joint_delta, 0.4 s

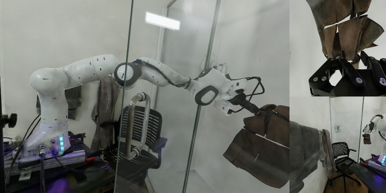R joints -38 67 -13 -42 28 169 -10, 701 -696 419, 63 -60 -49, 74 67 12, 44. Camera -206 -752 545, 73 66 -15, 68 -73 11

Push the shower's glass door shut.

R494511500525481482520544
